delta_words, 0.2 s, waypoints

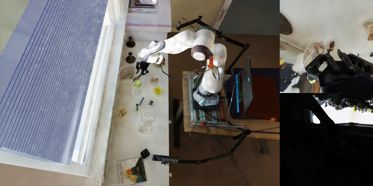R -15 1331 870, -43 86 -27, 65 8 -76, 38. Camera 1394, 0 89 46, 100 0 0

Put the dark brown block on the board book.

R right 2 down 1 away 1 tipaway 0 open 1
